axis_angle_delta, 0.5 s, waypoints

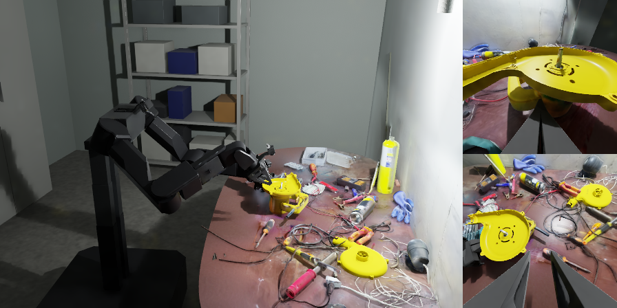R 737 -234 195, 68 14 -72, 12 -99 -8, 32. L 775 -48 65, 67 -72 -21, -73 -68 2, 0. Base. Camera 731 -1749 852, -8 94 -34, 100 9 0

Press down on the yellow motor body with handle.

right position: -0.4 0.1 -0.8; rotation: 0.77 0.62 0.16 1.3; gripper: 3.4
left position: -2.4 2.8 1.8; rotation: 0.77 0.63 -0.04 3.2
